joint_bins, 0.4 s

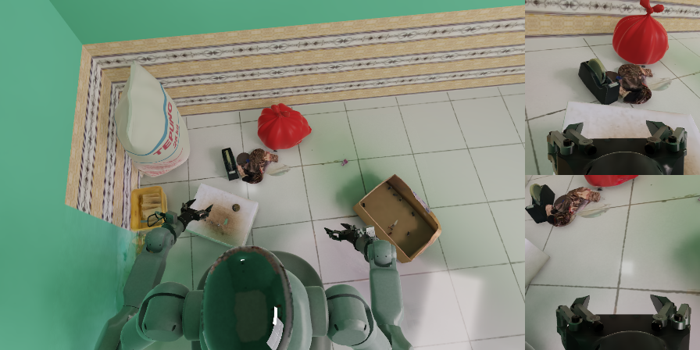R joints -91 57 45 101 22 -41 -37, 324 -322 169, 48 41 -78, 29 -91 -30, 87. L joints 86 -53 -30 -101 -36 25 17, 418 261 201, 67 -39 -63, -33 -92 22, 89. Camera 53 -24 1584, 34 2 -94, 1 -100 -1

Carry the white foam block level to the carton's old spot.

127 103 90 141 208 128 202 232 123 141 133 140 116 123 138 234
